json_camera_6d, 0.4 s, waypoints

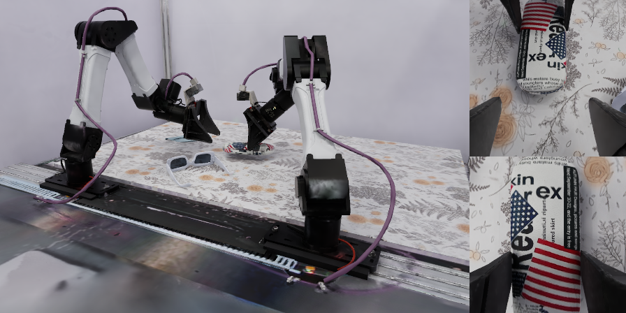R 53 -41 1126, -71 60 36, 27 -23 93, 61. L -68 -71 1143, 96 25 -15, -23 33 -92, 80. Camera 383, 0 -94 -33
{"right": {"position": [0.053, -0.041, 1.126], "rotation": [-0.644, -0.765, 0.002, 0.275, -0.229, 0.934], "gripper": 0.061}, "left": {"position": [-0.068, -0.071, 1.143], "rotation": [0.177, -0.913, -0.368, -0.232, 0.325, -0.917], "gripper": 0.080}}

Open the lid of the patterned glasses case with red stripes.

{"right": {"position": [0.056, -0.035, 1.129], "rotation": [-0.619, -0.784, -0.033, 0.234, -0.225, 0.946], "gripper": 0.021}, "left": {"position": [-0.055, -0.052, 1.147], "rotation": [0.192, -0.909, -0.369, -0.207, 0.330, -0.921], "gripper": 0.080}}
